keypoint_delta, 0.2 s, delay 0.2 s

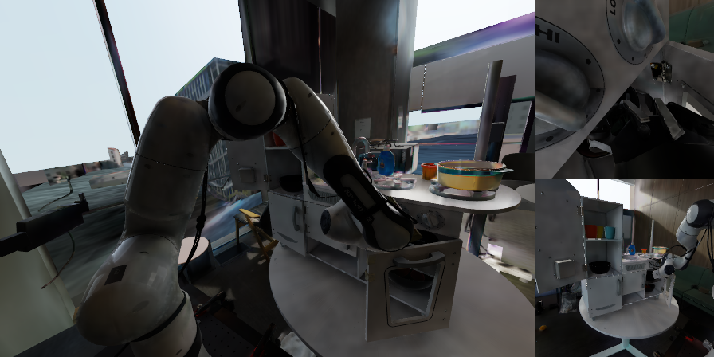R 442 400 486, 90 42 9, -9 39 -92, 39. Camera 681, -3 24 97, 99 11 0

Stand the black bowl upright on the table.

R500500500497515464503485536
